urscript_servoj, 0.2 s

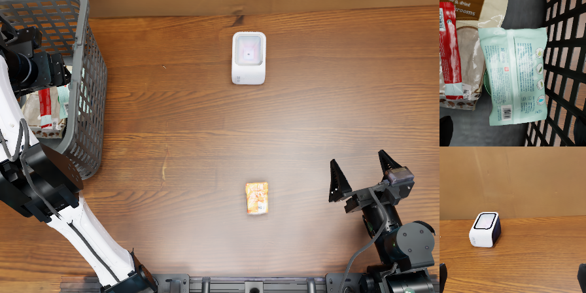R joints 8 1 0 -2 -5 8, 241 -202 203, 97 22 -3, 22 -96 -16, 101. L joints 28 128 135 -84 11 17, 434 448 210, 28 -5 -96, 16 -98 10, 86. Camera 24 34 915, 34 5 -94, 0 -100 -5
servoj([0.1322, 0.0096, -0.0008, -0.0436, -0.0944, 0.1313]) # right
rq_move(1) # right
servoj([0.4951, 2.2418, 2.3571, -1.4596, 0.1872, 0.2937]) # left
rq_move(38) # left

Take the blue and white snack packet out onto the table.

rq_move(37) # left
